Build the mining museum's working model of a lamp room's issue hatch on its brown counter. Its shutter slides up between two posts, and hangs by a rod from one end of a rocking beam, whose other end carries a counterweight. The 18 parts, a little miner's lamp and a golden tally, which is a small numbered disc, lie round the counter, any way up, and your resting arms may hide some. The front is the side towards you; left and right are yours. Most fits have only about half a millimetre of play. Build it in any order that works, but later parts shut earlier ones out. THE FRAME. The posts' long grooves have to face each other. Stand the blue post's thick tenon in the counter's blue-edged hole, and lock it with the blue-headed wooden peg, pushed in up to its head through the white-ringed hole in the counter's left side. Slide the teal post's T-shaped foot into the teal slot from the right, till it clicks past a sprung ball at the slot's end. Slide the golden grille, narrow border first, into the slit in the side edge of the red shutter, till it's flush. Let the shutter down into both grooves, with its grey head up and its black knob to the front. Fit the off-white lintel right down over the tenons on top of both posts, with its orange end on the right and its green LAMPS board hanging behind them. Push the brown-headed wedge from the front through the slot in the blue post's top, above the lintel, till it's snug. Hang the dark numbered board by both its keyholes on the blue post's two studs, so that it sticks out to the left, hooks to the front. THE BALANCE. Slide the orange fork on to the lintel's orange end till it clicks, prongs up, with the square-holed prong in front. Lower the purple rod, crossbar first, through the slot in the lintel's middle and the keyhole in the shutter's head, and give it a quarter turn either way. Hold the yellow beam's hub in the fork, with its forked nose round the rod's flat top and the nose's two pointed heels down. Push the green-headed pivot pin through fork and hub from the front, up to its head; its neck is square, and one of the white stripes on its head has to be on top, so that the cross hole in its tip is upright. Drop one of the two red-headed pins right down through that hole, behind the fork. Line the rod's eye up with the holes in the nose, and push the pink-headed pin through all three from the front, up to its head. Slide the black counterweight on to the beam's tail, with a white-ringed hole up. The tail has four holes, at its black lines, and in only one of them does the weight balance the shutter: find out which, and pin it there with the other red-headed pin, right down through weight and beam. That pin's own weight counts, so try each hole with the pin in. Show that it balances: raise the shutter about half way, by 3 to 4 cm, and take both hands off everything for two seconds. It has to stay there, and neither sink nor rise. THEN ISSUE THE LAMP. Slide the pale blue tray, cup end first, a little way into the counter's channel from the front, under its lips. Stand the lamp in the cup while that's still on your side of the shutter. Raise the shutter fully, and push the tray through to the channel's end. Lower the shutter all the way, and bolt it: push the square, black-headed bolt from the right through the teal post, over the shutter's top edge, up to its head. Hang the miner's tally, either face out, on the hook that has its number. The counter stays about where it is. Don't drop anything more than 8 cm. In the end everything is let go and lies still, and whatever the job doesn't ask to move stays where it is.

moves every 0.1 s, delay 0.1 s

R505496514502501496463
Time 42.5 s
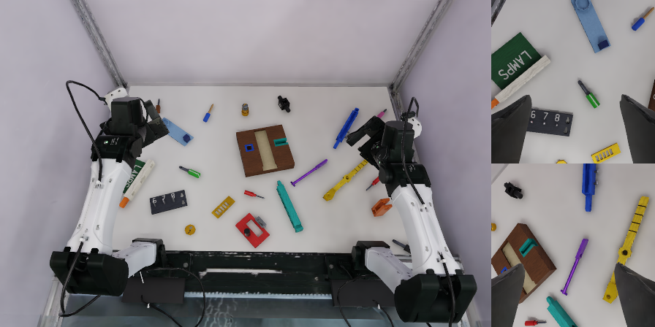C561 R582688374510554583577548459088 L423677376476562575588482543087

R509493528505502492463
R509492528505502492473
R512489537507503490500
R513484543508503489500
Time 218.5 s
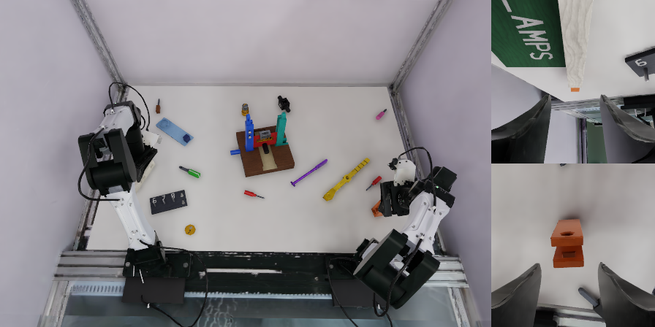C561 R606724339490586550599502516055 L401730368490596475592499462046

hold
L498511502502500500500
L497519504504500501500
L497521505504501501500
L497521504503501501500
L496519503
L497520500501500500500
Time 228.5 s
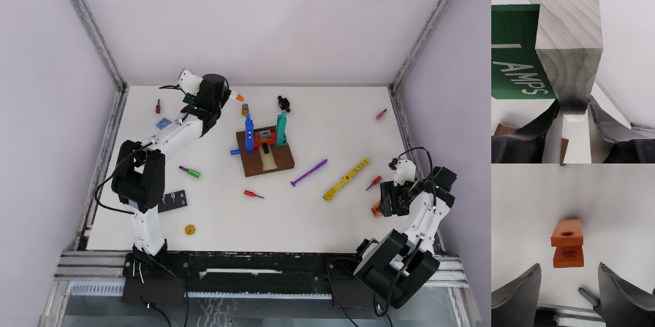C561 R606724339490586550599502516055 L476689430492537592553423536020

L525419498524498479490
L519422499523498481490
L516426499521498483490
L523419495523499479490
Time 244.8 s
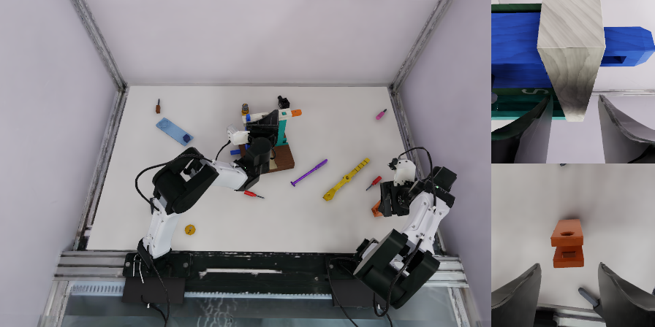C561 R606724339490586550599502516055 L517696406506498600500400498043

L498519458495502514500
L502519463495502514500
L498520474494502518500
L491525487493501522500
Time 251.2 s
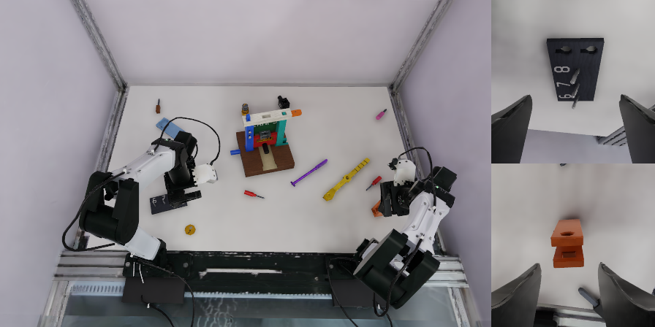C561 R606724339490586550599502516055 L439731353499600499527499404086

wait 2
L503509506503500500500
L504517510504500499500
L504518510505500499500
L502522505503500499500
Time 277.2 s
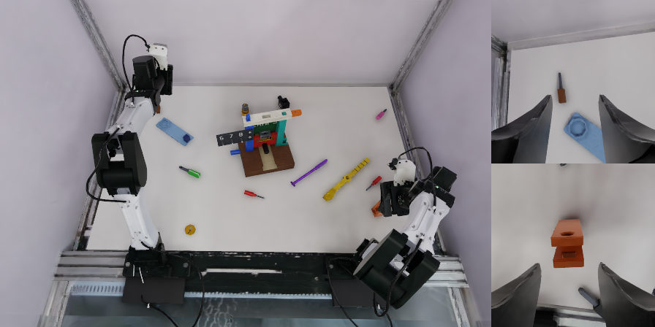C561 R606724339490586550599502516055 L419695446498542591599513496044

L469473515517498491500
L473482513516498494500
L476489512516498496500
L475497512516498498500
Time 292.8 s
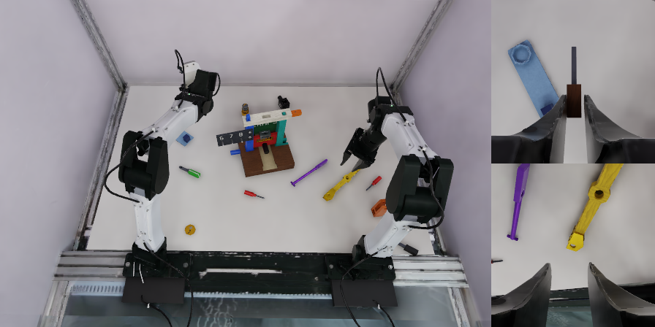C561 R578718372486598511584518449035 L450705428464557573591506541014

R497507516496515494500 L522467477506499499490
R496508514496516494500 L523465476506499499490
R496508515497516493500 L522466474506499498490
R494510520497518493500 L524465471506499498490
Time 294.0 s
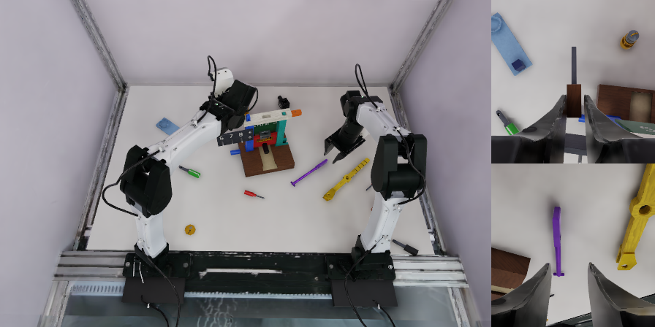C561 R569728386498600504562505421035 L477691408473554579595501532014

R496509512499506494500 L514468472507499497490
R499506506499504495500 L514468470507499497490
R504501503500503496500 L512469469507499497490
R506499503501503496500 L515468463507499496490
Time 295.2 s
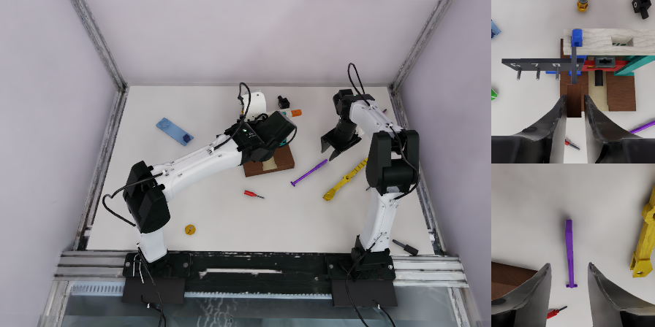C561 R568730389505600504557501418035 L500684383485550585598494520014

L502509489502499504490
L502512489501499505490
L500515491500499506490
L495516496500498506490
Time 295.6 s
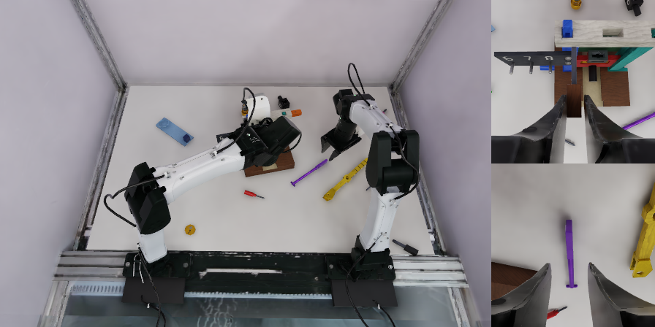C561 R568730389505600504557501418035 L504685380487549586598494518014

L491515500500497506490
L489513503500497506490
L489512505501496505490
L488512507501496505490
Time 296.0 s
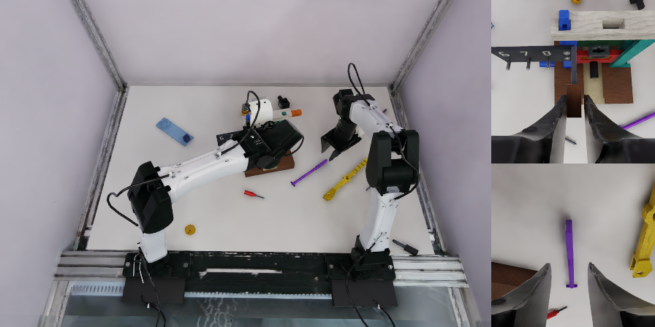C561 R568730389505600504557501418035 L504687380486550585598496518014

L488510507501496504490
L488507505501497504490
L488505504502497504490
L488505503501497504490
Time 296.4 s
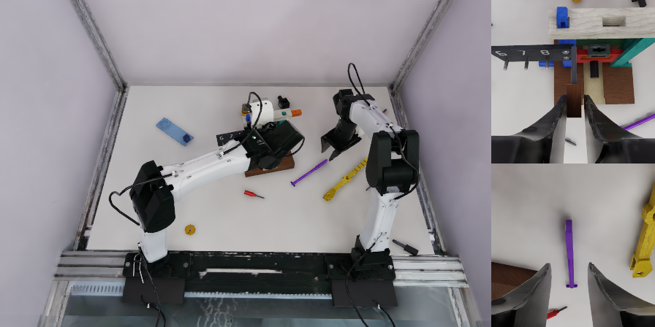C561 R568730389505600504557501418035 L505689380486550585598496518014

L488505503501497504490
L488504503501497504490
L490503503501497504490
L493501502501498503490
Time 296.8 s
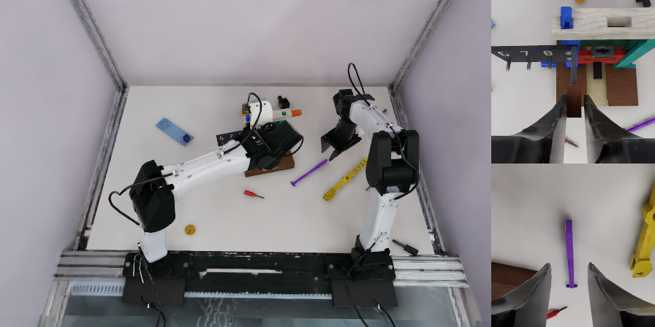C561 R568730389505600504557501418035 L503690381483550585598498520014

L496499500
L498500500
hold
hold
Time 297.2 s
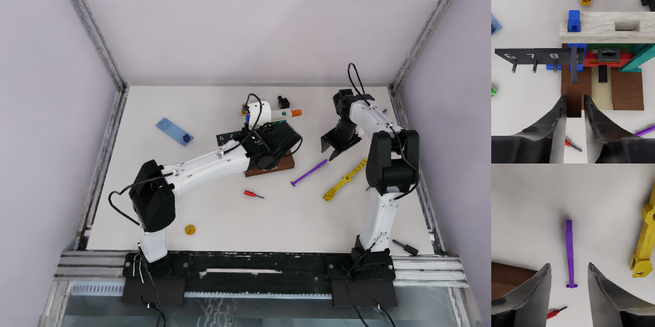C561 R568730389505600504557501418035 L502690381482549585598499521014

hold
L499499502
L499499505
L499499505
L499498507
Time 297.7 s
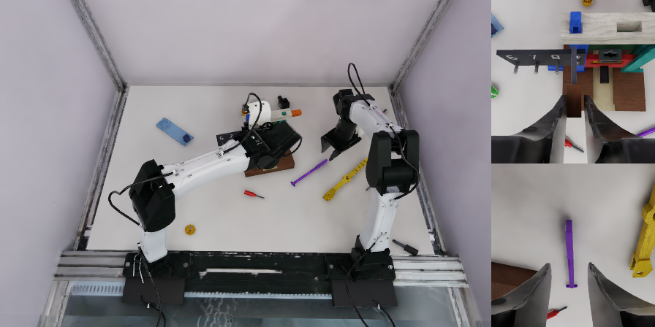C561 R568730389505600504557501418035 L501690382481549585598501522014

L501496507499501499490
L503496507
L504497505
L507496503499502497490
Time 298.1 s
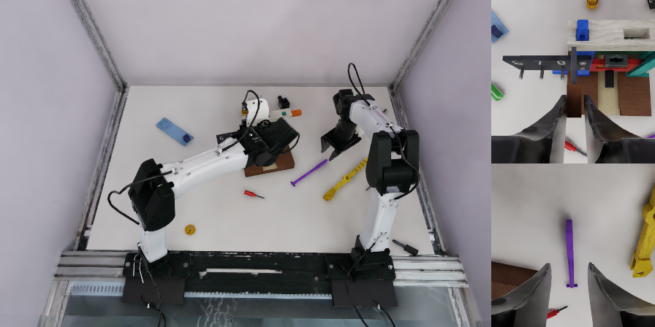C561 R568730389504600504557501418035 L499690384479549585597503522014

L508496502500502497490
L508496502500502497490
L508496502500502496490
L508496502500502496490
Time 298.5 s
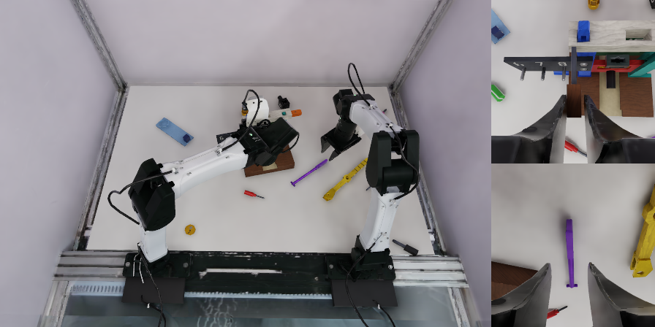C561 R568730389504600504557501418035 L499690384479549585598503522014

L507497501500502497490
L505498501
L503500500
hold
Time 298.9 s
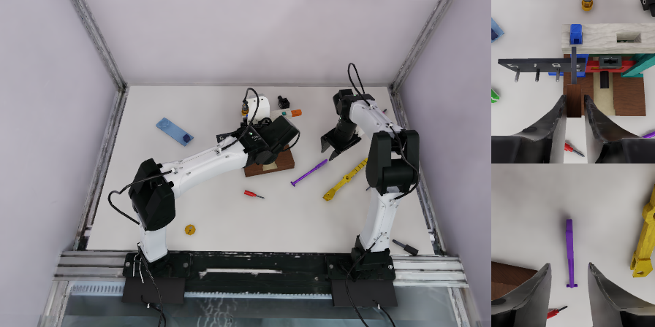C561 R568730389504600504557501418035 L501689384482549585598500521014

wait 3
L500500501
L500500502
L500500503
L499499503
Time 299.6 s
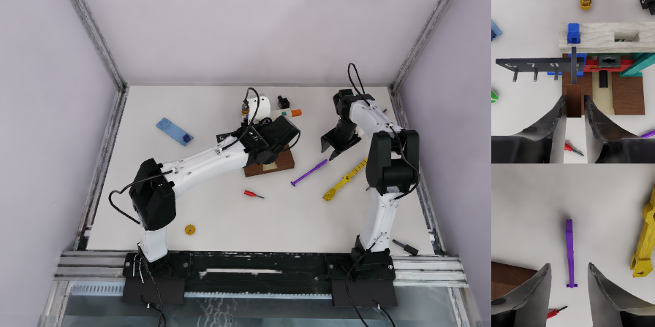C561 R568730389504600504557501418035 L501689384482549585598500520014

L499499504
L498498504
L498498503
L499499502
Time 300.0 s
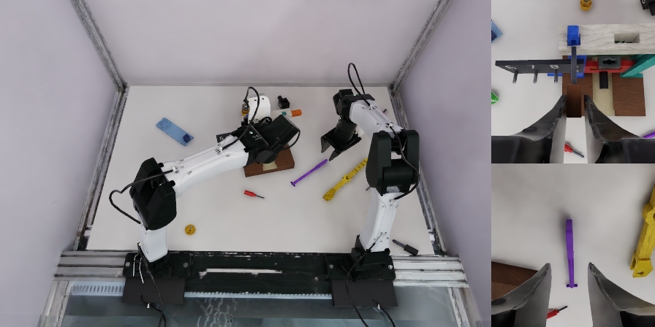C561 R568730389504600504557501418035 L501689385482549585598501520014

L499499502
hold
hold
hold
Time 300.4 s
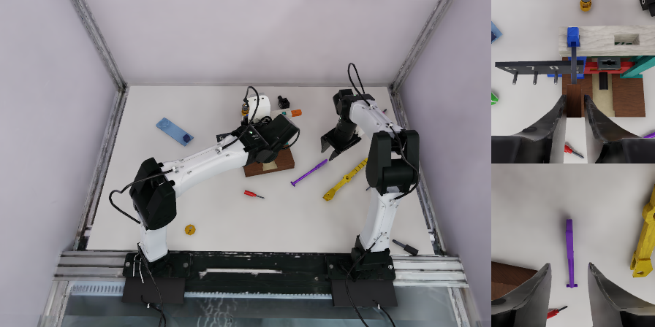C561 R568730389504600504557501418035 L501689386482549585598501520014

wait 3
L500500501
L499500502
L499499503
L499499504
L499499506
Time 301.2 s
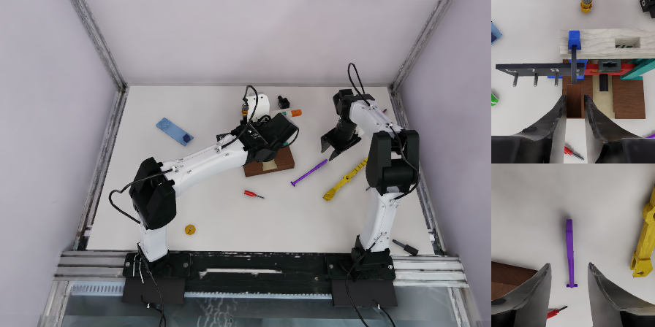C561 R568730389504600504557501418035 L501689386482549585598500520014

L499500508
L499500508
L499501509
L498501509
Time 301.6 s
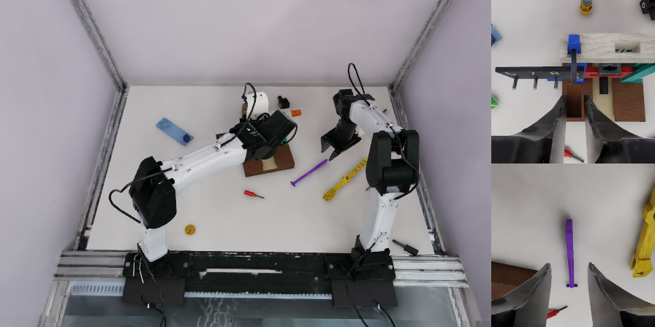C561 R568730389504600504557501418035 L500689388482549585598500520014

L499500508
L499500508
L499500509
L500501508
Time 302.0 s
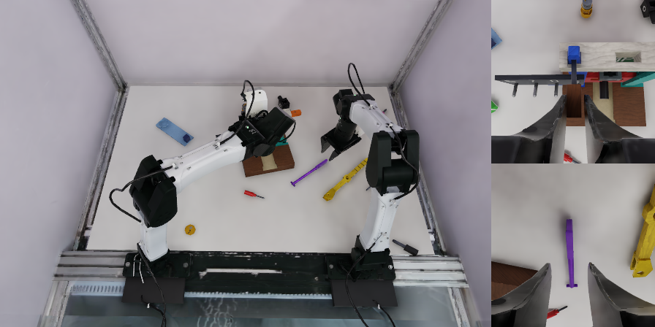C561 R568730389504600504557501418035 L500689390482549585598500520014

L499501509
L499501509
L499501508
L499500507
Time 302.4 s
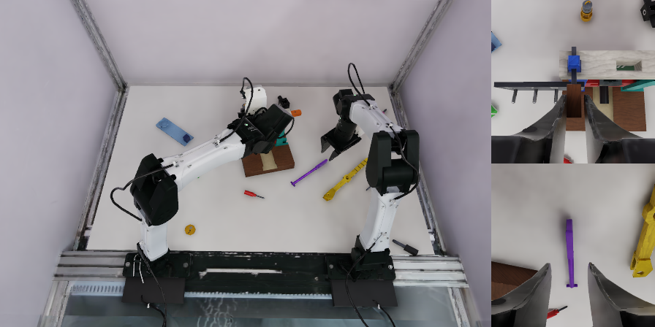C561 R568730389504600504557501418035 L499689393482549585598500520014

L499499505501499500490
L498498505
L497498506502498500490
L497498505502498500490
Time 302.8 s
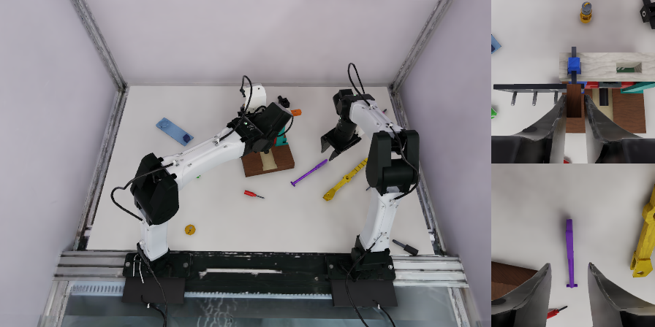C561 R568730389504600504557501418035 L499689394483549585598500520014

L497498505502498500490
L497498505502498500490
L497498505502498500490
L497498505502498500490
L497498504502498500490
L497498504502498500490
L497498504502498500490
L497498504502498500490
L497498504502498500490
L497498503502498500490
L498498503
L498498503
L498499502
L498499501500499500490
L498499501
L498499501
L498499501
L498499501
L498499501
L498499501
L498499501
L498499501
L499500500500500500523
L500501499500500500523
L500502499499500500520
L504505492497503501500
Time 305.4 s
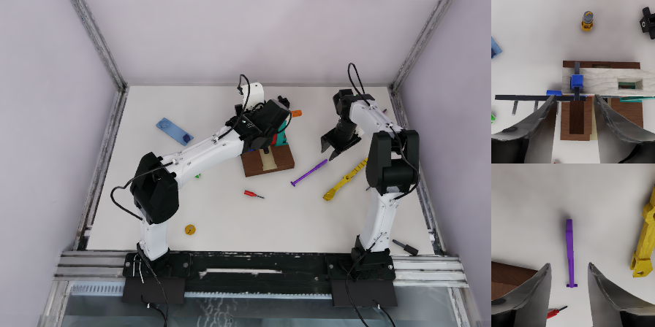C561 R568730389504600504557501418035 L497688397480547586597498524035

L508508487495505502500
L509508486495505502500
L509508485494505502500
L508508485494505502500
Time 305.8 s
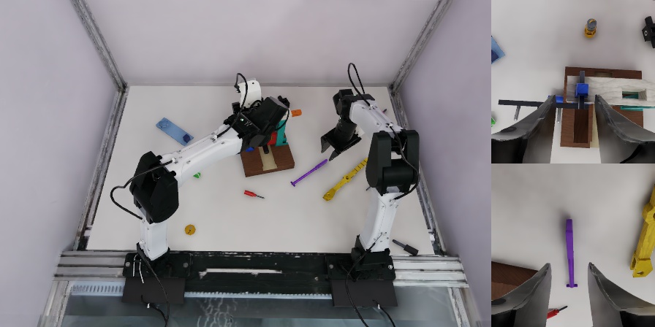C561 R568730389504600504557501418035 L496687398479546586597497525036

L508508487495505502500
L507506490496504500500
L504504494497503499500
L501502497
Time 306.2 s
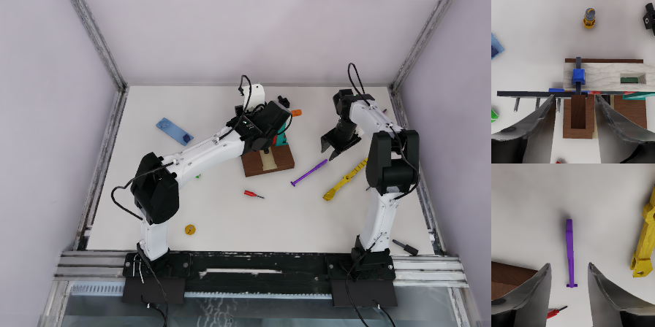C561 R568730389504600504557501418035 L498689395481549585598500521036

hold
hold
L499499501
L498498501
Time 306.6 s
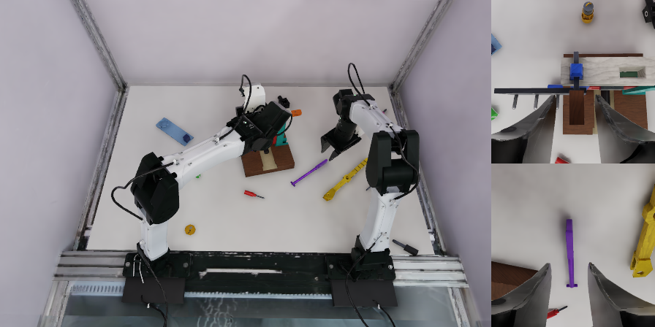C561 R568730389504600504557501418035 L498690394482550585598500520036

L498498501
L498498501
L498498501
L498498501
L498498501
L498498501
L499497501
L499497501
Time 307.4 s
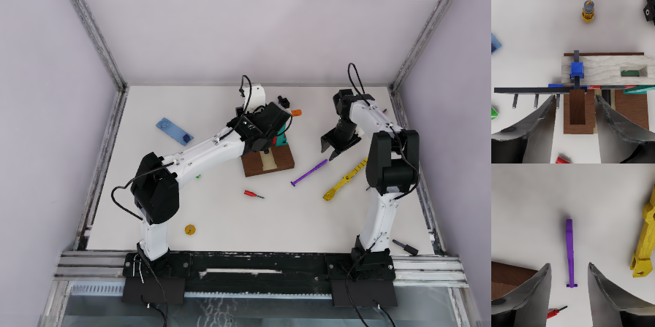C561 R568730389504600504557501418035 L498690394482550585598501520036

L499496501
L499496501
L500497500
L500498500
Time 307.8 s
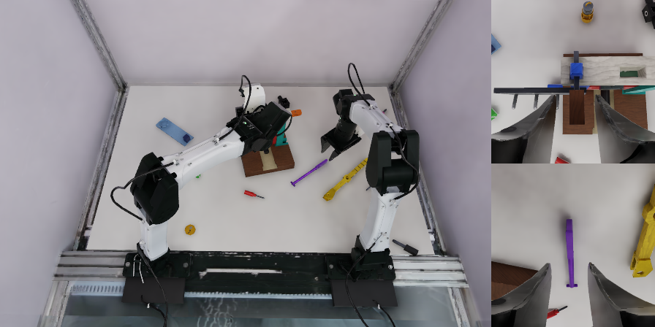C561 R568730389504600504557501418035 L498690394483550585598500520036

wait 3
R501510504501500500500
R502517508503500501500
R501519508
R501522506
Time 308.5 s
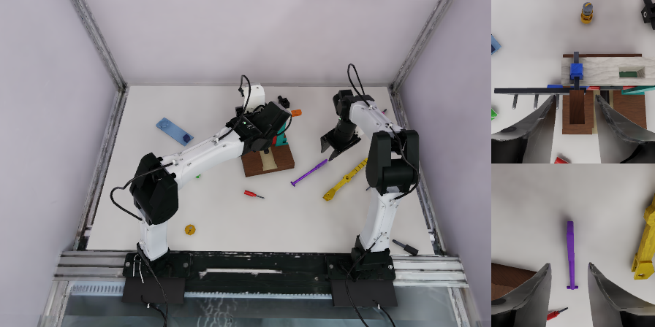C561 R568732390504600505557502418035 L498689394483550585598500520036

R501522505501500500500
R501524502
R501524501498500500500
R501521501
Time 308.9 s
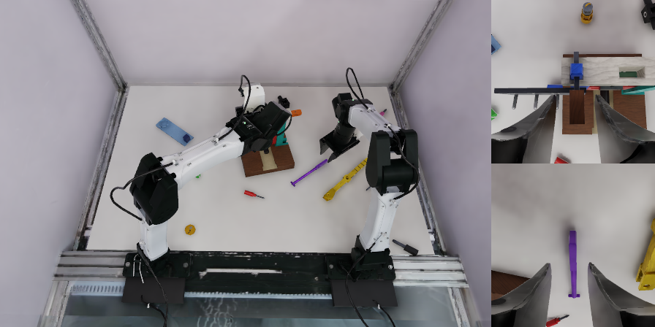C561 R568735390504600507557504418035 L498689394483550585598500520036

R502520500
R502520498
R502520497497500500500
R502520497497500500500
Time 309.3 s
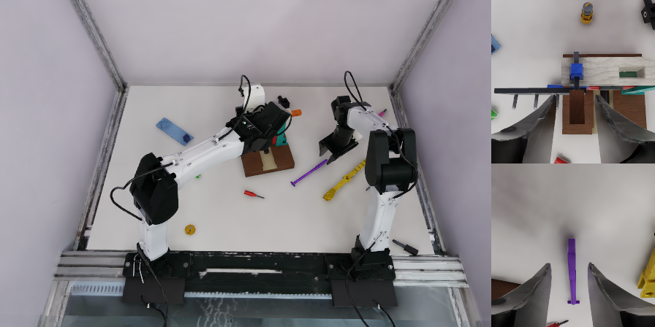C561 R568738390504600506557503418035 L498689394483550585598500520036

R502517499
R502514499
R502512499
R502512500
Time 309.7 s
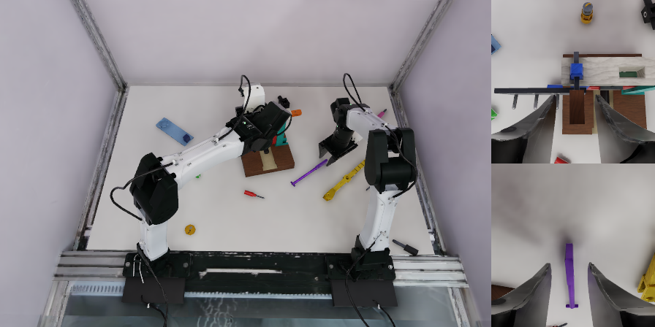C561 R568740389504600506557502418035 L498689394483550585598500520036

R502511499
R502511499
R502510499
R502507499
R501503500
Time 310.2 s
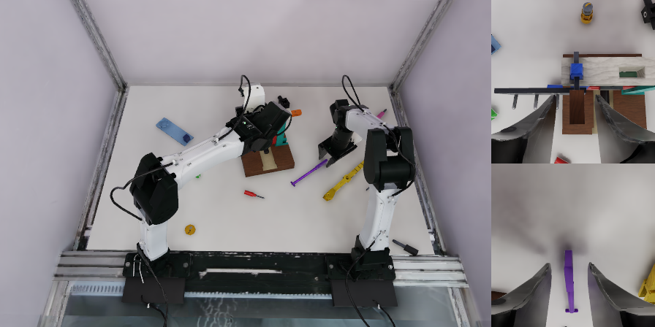C561 R569742389504600504557501418035 L498689394483550585598500520036

hold
hold
hold
hold
R500500500500500500466
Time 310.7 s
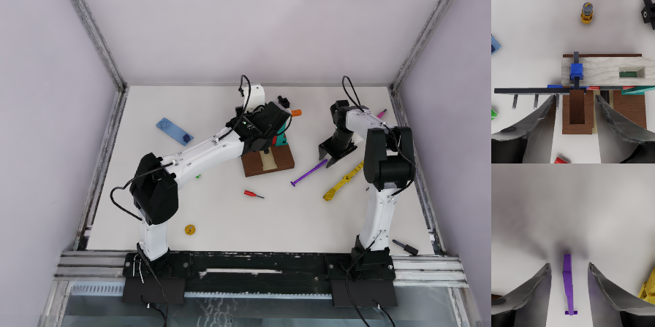C561 R569743389504600504557501418035 L498689394483550585598500520036

R500500500499500500466
R500500500499500500479
R500501500500500499492
R500501501500500499493
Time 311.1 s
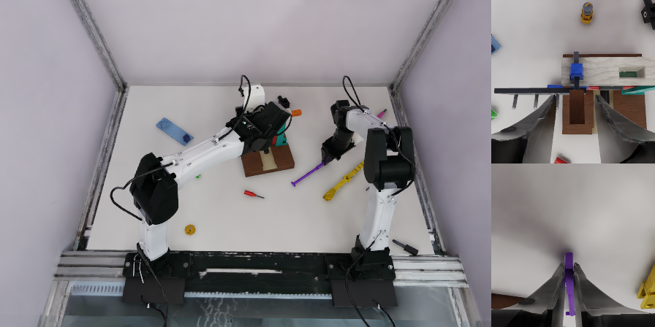C561 R569743389504600504557501418008 L498689394483550585598500520036

R500501501500500499493
R501491499499499499493 L500498491498500502500
R501482497498498499493 L500496483495501503500
R497468507504493499493 L510482479495507497500
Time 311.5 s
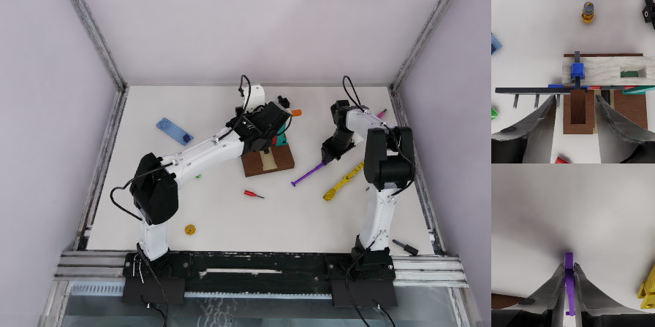C561 R569742389504600503557501418008 L498689394482550585598501521036

R494455518512489499493 L523468477495513491500
R491453523517486499493 L510470486494516486500
R490452524519485499493 L492474496493517484500
R490453523520486498493 L478483503493516486500
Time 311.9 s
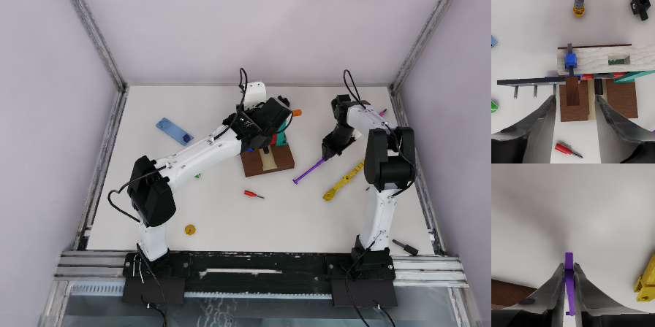C561 R568736392503600508564505423008 L500681390494555583599493512036

R489453526522486498493 L468490508495517487500
R490453528523486498493 L472495508497520488500
R491455527522487498493 L481498504498522489500
R490453527523486497493 L484490501503524489500
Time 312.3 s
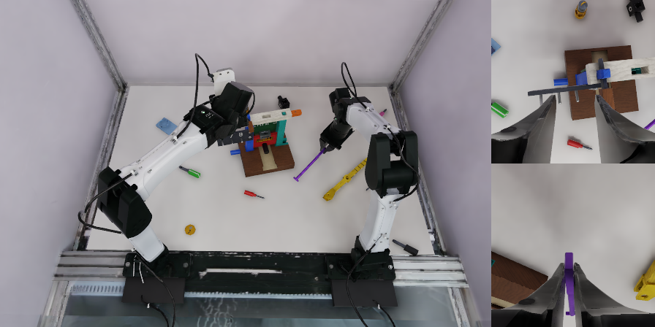C561 R565729396502598522573514433008 L483678394505559581598482506036

R489451527524486497493 L484484499507525489500
R489452525523487497493 L487485497508523490500
R488447526525486497493 L484481494511524491500
R488444526526486496493 L485479492514525492500
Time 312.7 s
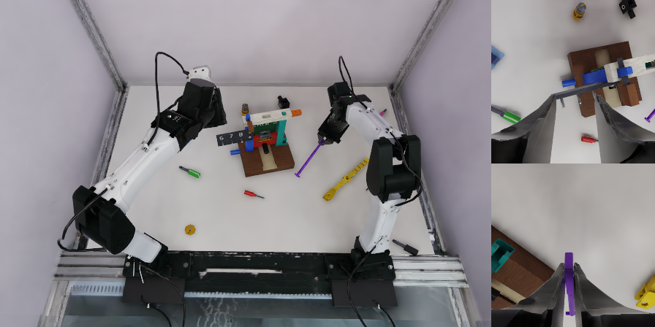C561 R562722401500594535581520445008 L472674394520554582596473494036

R490450523523488497493 L491485492512523494500
R488444523525487496493 L491482488516524496500
R486440523527486496493 L490480486519525497500
R485433523530485495493 L487483480522526499500
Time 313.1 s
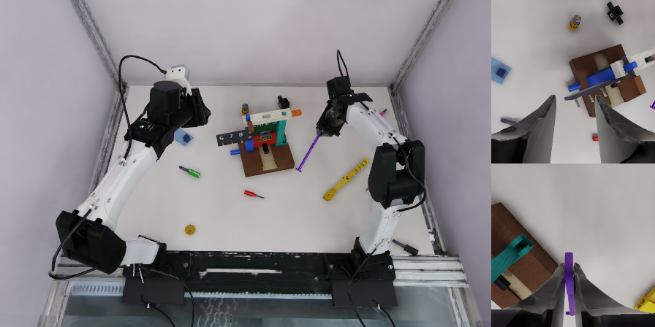C561 R559715404498588547587525457008 L464671391532545583593470481036

R483426523533485495493 L485480477524526500500
R488438518527489496493 L497481484520522501500
R489440516526490496493 L502483483520523503500
R490441514526490495493 L502488482520522504500
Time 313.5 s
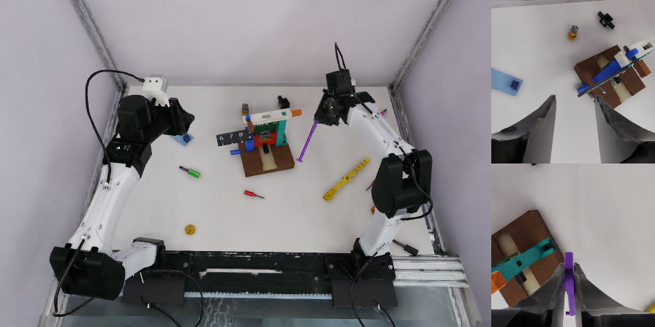C561 R555702409494577564592528474008 L454666386542531585590474465036

R491448512523491496493 L502495483517520504500
R489439510525491495493 L495497482516515504500
R488432509528491495493 L496496482515513505500
R490437508525492496493 L498501484512511504500
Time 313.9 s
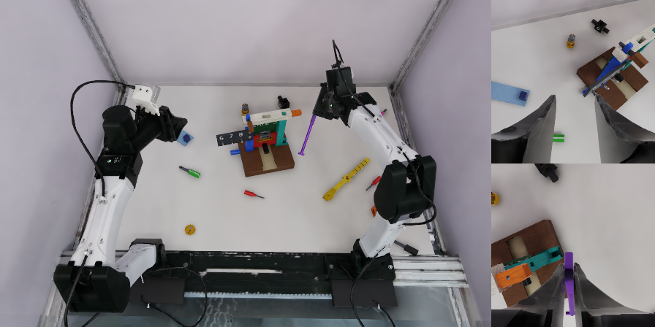C561 R552694411491568573596526487008 L450665381549521585587482454036

R489433506527492496493 L502501489509510503500
R489430505528492496493 L508500495506510502500
R491435505526493496493 L510502499504509502500
R488431502528493496493 L509504499503508501500
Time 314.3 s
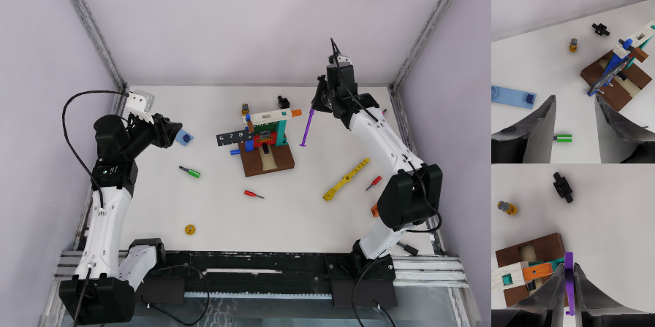C561 R549681412487555583598522501008 L447664378551516585586487451036

R489428501529494496493 L509504499502508501500
R490432499527495497493 L509504499502507501500
R490427497528495497493 L508504499501507501500
R490425495529496497493 L506503500501505501500
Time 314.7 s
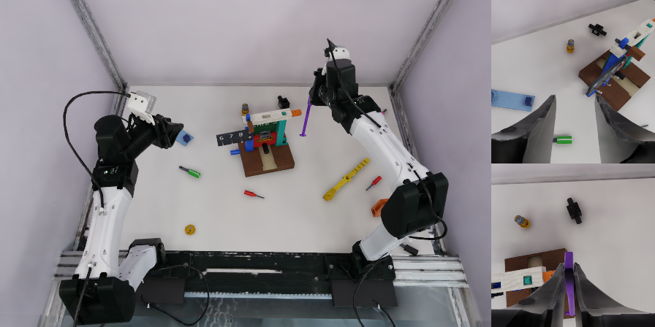C561 R545671412484543589598517509008 L449664378553515583584488448036

R491429494528496497493 L503502501
R490426491529497498493 L502501500
R490425489529498498493
R491428489528499499493
